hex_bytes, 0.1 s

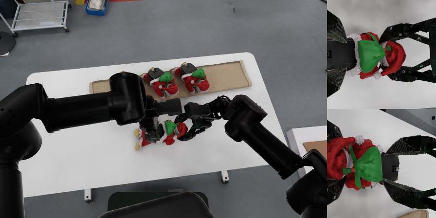R 66 863 282, -63 76 -13, -21 -1 98, 48. L -15 826 273, 22 98 -1, 10 -3 -99, 48. Camera 922, 1 91 41, 100 -1 0

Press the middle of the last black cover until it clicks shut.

800800800800800800F597FE7FB800800800800581
